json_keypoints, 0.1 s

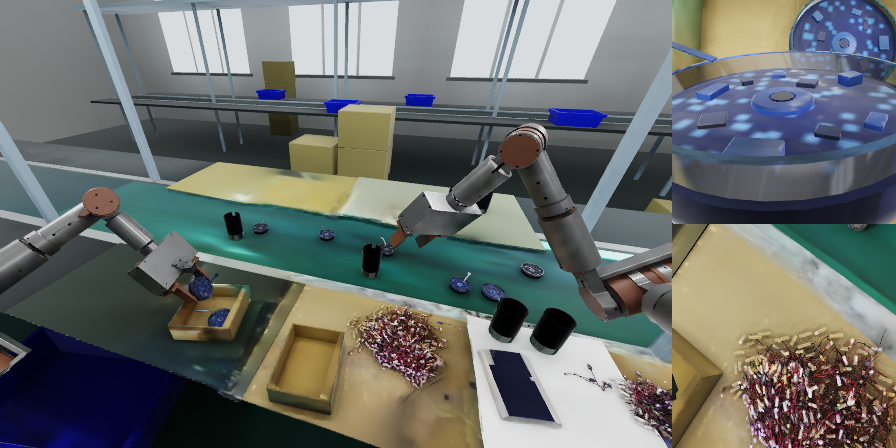R 667 -169 252, 33 43 -84, 39 -87 -29, 71. L 673 367 95, -3 -54 -84, -100 6 0, 67. Base. Camera 146 0 618, 85 0 -52, 0 -100 0
{"right": {"points": [627.4, -220.5, 353.3, 648.9, -129.4, 265.4, 684.4, -209.3, 238.8]}, "left": {"points": [677.1, 431.4, 196.5, 629.7, 369.4, 95.6, 716.2, 364.2, 95.4]}, "base": [0.0, 0.0, 0.000]}

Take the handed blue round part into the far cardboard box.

{"right": {"points": [627.4, -220.5, 353.3, 648.8, -129.1, 265.5, 684.5, -209.6, 238.7]}, "left": {"points": [677.4, 431.4, 184.9, 630.4, 369.3, 84.0, 716.3, 364.2, 83.8]}, "base": [0.0, 0.0, 0.001]}
